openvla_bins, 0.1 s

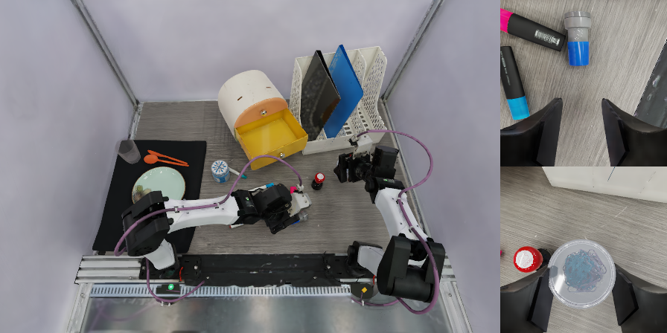R 330 2 965, -29 -37 88, 94 -29 19, 58. L 107 176 913, 61 21 76, 33 81 -49, 43. Camera 963, -3 -50 -87

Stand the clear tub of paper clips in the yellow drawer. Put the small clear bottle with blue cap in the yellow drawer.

128 130 129 127 128 129 50 130 128 129 128 129 128 127
